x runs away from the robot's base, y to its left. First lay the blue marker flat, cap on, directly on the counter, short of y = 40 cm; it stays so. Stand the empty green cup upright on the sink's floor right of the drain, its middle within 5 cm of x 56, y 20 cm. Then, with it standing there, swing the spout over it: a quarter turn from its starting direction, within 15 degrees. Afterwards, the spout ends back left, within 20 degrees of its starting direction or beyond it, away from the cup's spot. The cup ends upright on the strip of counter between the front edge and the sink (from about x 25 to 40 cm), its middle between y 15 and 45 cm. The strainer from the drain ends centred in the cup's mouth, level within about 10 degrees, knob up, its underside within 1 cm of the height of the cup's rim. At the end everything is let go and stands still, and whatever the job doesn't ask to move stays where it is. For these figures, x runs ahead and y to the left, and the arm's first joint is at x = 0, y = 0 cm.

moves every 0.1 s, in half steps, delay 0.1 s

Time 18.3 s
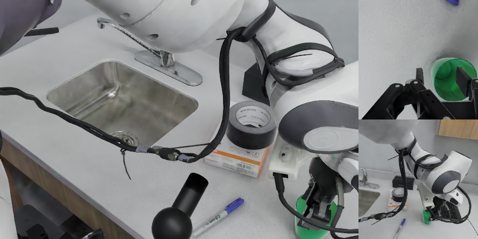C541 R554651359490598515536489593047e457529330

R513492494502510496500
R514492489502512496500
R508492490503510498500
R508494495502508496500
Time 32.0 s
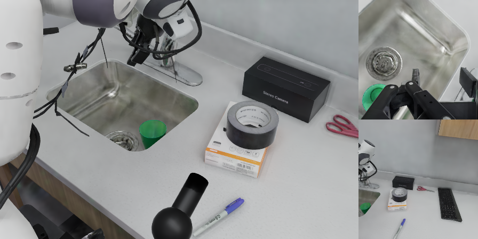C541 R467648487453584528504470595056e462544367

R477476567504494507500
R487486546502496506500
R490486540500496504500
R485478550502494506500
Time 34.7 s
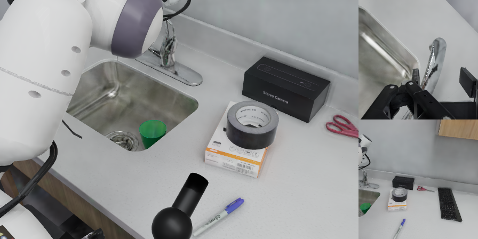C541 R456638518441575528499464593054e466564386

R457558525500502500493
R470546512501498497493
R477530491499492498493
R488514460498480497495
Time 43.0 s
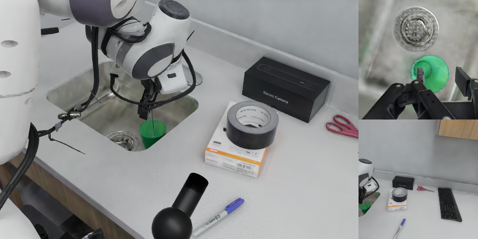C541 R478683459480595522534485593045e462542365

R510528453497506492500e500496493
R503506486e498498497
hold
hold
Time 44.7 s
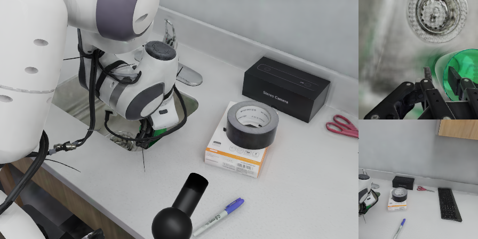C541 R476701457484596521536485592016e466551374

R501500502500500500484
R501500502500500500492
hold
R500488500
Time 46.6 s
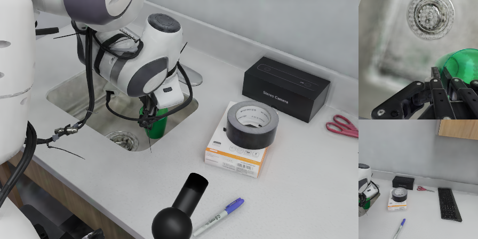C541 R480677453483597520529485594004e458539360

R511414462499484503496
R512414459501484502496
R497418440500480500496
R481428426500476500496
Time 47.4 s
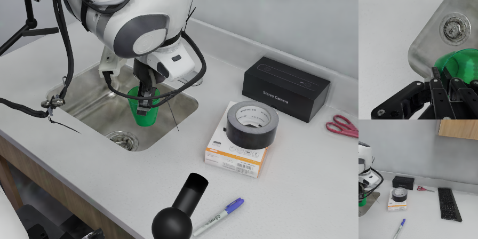C541 R476654432478596514502486599004e436527338

R461492439500482500496
R462496441500484500496
R458502446501486502496
R450504449501484502496
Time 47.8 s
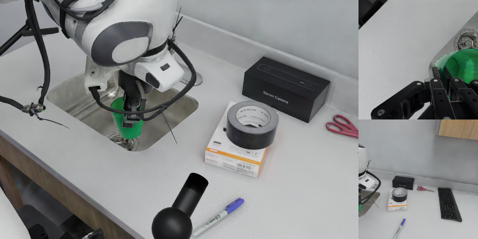C541 R469653421477597512490486598004e426526330

R449506454500486500496
R446508461500488500496
R438514466500488500496
R439516472501490502496
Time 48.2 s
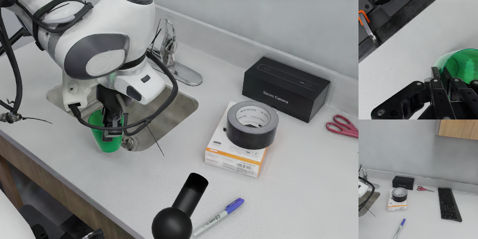C541 R456655411475596509478486597004e418527322

R466526484
R493534497
R504536502
R501528502
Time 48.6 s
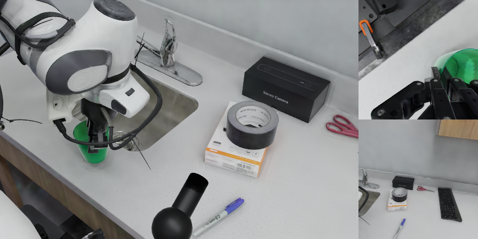C541 R452661409474596508476485596004e418527321

R498512501
R498506501
R499504503500500500524
R501502502500500500524
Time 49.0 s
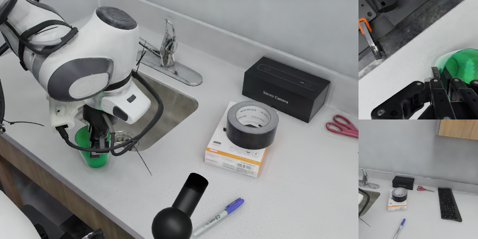C541 R452663409474596509476485596006e420526323

R498500501500500500522
R500498500500500500514
R513458501500500500506
R528416503
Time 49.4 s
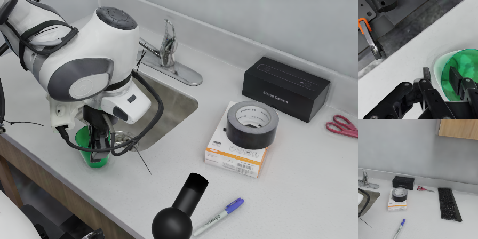C541 R452662409475596509476485596029e420526323

R543402527494510506500
R550426551490520511500
R558450572487524513500
R561448572489524512500
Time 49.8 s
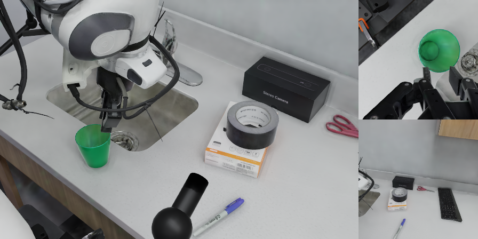C541 R463645419470595508489488599028e420526323

R532462539494512506500
R507486510
R493508490
R499502498
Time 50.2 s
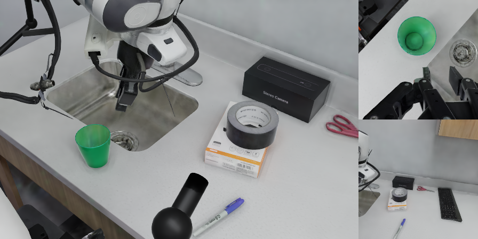C541 R467640424468594507495490599028e427526329

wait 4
R500502504e506500506
R503510519498502501500e524500518
R507526543498504504500e547502539
R509544566498504504500e571506562
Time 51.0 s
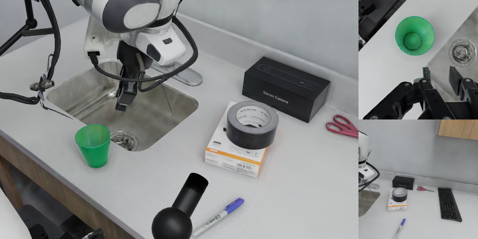C541 R467642427467594508496491600028e431526333

R510560579498506504500e582514576
R505572589498508504500e586524585
R501588594497508507500e589538597
R500604595497510507500e589554605
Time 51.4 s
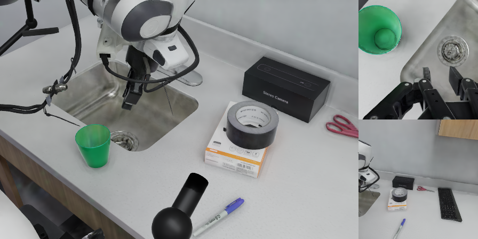C541 R468657445464593508502492600028e447531349

R495618591494512506500e583568606
R486626585495512503500e569578603
R481628574495510503500e556586597
R481626560495510503500e545588585
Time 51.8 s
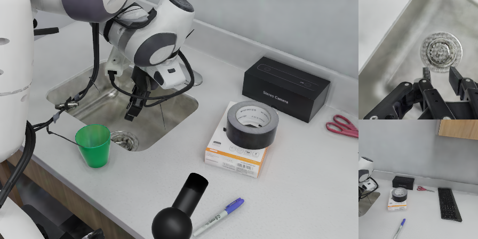C541 R465679460461592508510496599028e460544367

R480618546494510502500e533586574
R481602536496510500500e522574560
R482576524497506499500e513556542
R491542513498504501500e505532523
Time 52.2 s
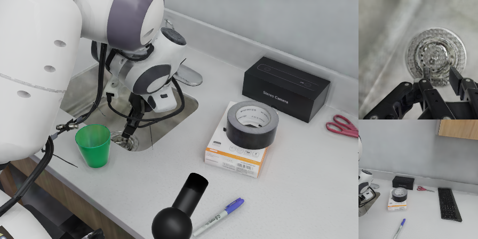C541 R461703468460591507517500598028e467559381

R499514506e503512508
hold
hold
hold
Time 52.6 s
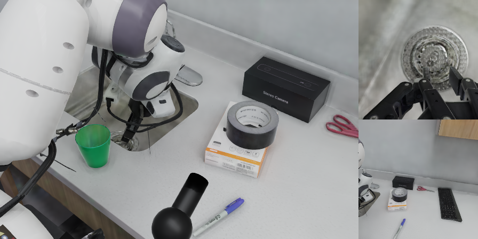C541 R460706469460591508519500598028e468564384

hold
R491518501
R485536503
R481550507
R482550509
R484542508
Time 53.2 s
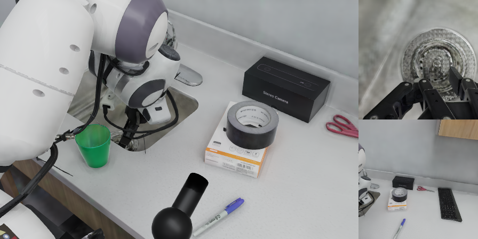C541 R457713470460591507519501598028e468567386

R484542505
R489534505
R492526505
R498512504502500499472
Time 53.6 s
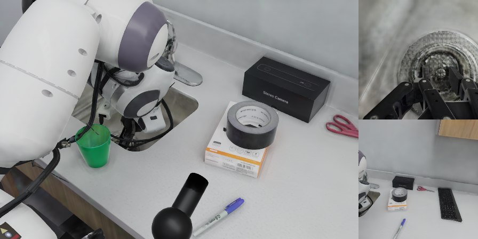C541 R453721470460591507519500598028e468573390

R499508503500500500472
R500506500500500500475
R500504500500500500483
R499506498500500500487
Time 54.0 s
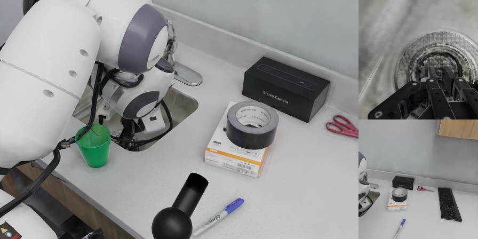C541 R453721471460591507519500598013e468573390

R499506498500500500487
R499490498500500500487
R500474500
R500446500
R500424500
R498448497
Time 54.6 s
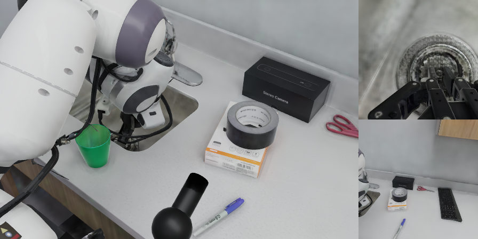C541 R454715471460591508519500598013e467570389

R500484496
R499508498
R502502503
R500494504
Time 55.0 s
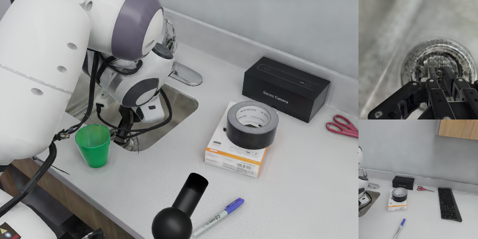C541 R453711471460591507519500598013e466566387

R498494501
R500498500
hold
hold
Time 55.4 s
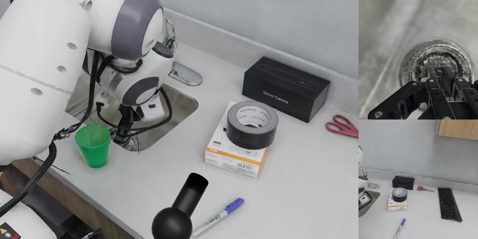C541 R454711471460591508519500598013e466566386

hold
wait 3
R514458481
R527416464
R535388451
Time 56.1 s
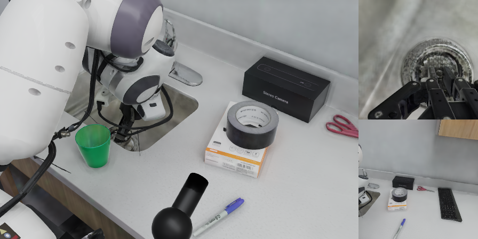C541 R455706469460591508519500598013e466563384

R531394452
R527410457
R527406457
R523402447
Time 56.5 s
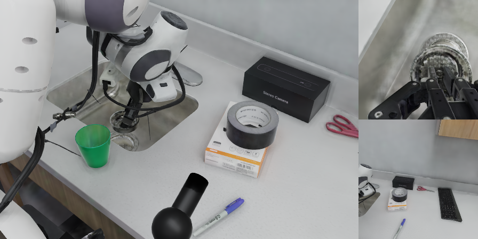C541 R463685460460591507519500598013e462546370

R515406438
R503416427
R495422422
R488426415
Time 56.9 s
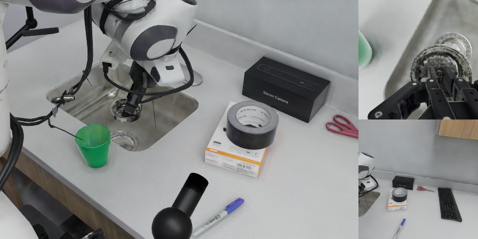C541 R466665447460591507519500598013e452534354

R482430414
R471434414
R461438413
R475466450
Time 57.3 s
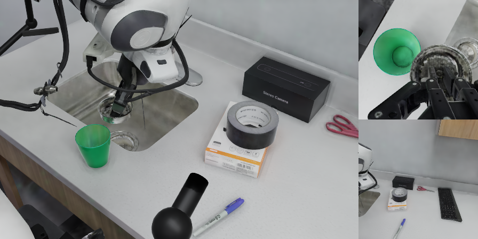C541 R461651429460591507519501598013e437527338

R491490487
R502508511
R504504507
R501496502
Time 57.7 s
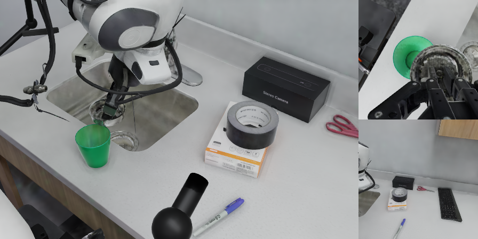C541 R459648424460591507519500598013e431526332

hold
hold
hold
hold
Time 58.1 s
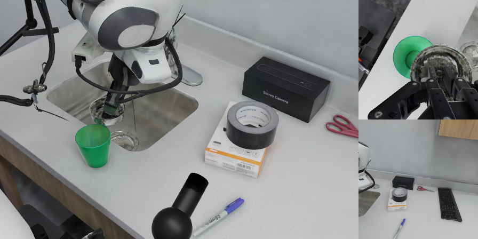C541 R459648424460591508519500598013e429526331

hold
R479502485
R461504473
R465502472
R477508479
R483516485
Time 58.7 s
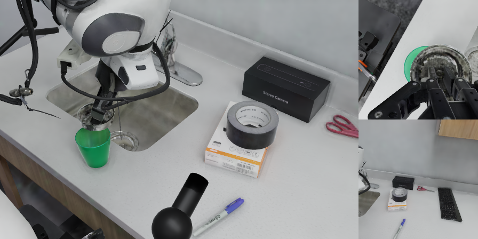C541 R453649420460591507519500598013e426526328

R481520481
R484512486
R493510493
R499514498
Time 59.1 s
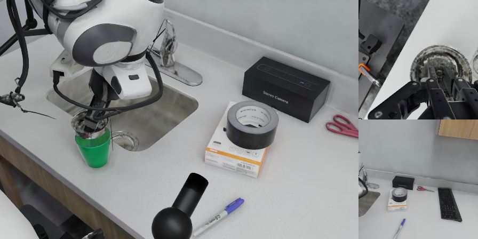C541 R450652417460591507519500598013e425526327

R502516499
R500514500
R500512500
R500514500
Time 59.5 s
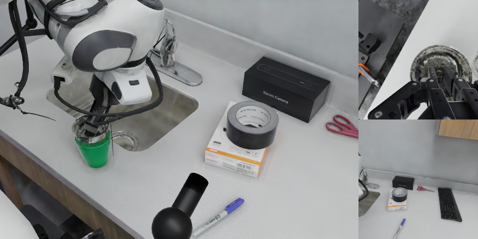C541 R450655417460591508519500598013e426526328

R500512500
R500506500
hold
hold
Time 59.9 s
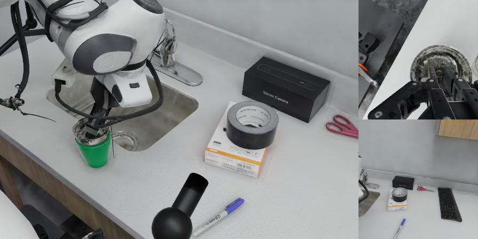C541 R450656418459591508519500598013e427526329

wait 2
R499502498499500498514
R499502498499500498513
R501502497500500500513
R502502496500500500506
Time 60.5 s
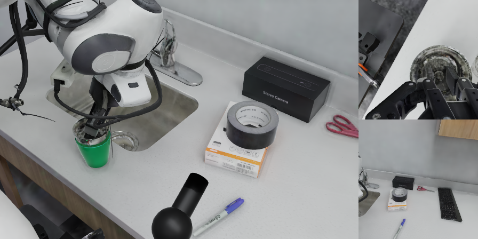C541 R450656418460591508519500598026e426526329

R509484496
R516466495
R526436495
R531418497
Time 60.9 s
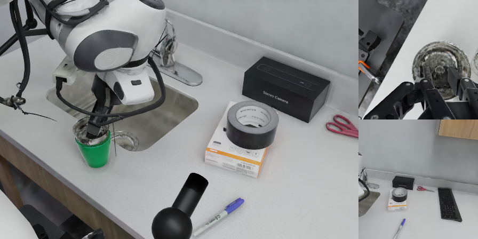C541 R452652417460591508519500598026e425526327

R534414494
R533418493
R518452495
R504482500
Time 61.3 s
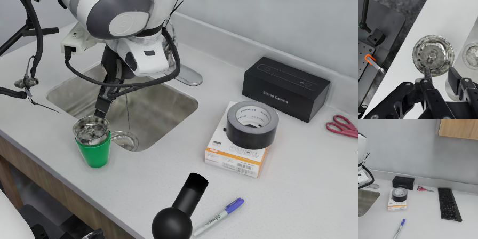C541 R459635416460591508519500598026e421526321

R497504499
hold
R500494504
R499494503
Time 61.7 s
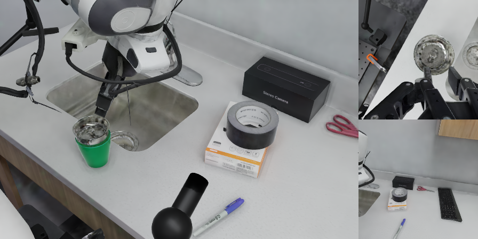C541 R459636415460591507519500598026e420526321

hold
hold
hold
hold
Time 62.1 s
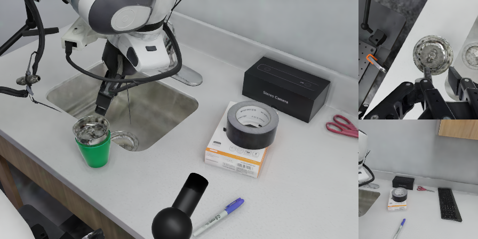C541 R459636416460591508519500598026e420526321

hold
hold
hold
hold
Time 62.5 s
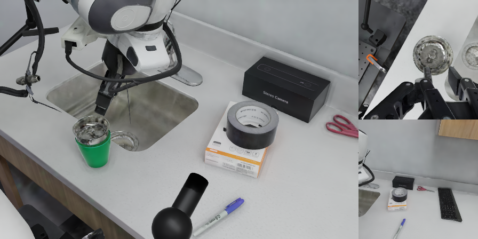C541 R459636416460591508519500598026e420526321

hold
hold
hold
hold
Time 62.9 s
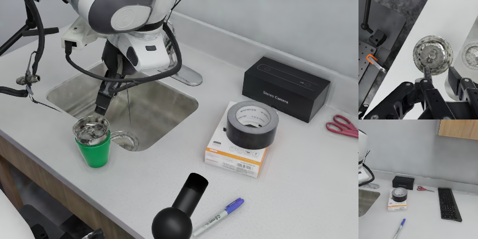C541 R459636416460591508519500598026e420526321

hold
hold
hold
hold
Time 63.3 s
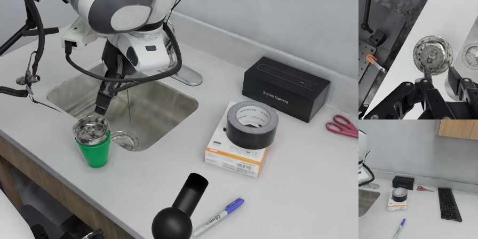C541 R459636416460591508519500598026e420526321

done
